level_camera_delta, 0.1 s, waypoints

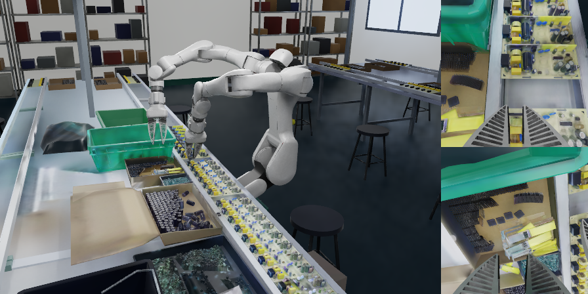R -306 650 1861, 4 91 -42, 100 0 9, 39. L -147 737 1884, -18 92 35, 94 5 35, 20. Camera 826, 0 34 94, 100 0 0

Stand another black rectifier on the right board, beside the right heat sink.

R500499499499500500501 L500502500499500500490
